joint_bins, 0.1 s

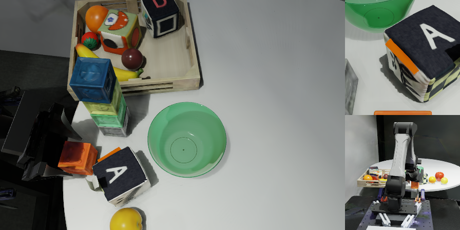R joints -10 120 48 35 -1 0, 445 -76 37, 79 -13 -60, -16 -99 0, 74. Camera 645 -240 543, 2 43 -90, 100 -7 -1

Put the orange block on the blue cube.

128 128 128 129 128 128 248
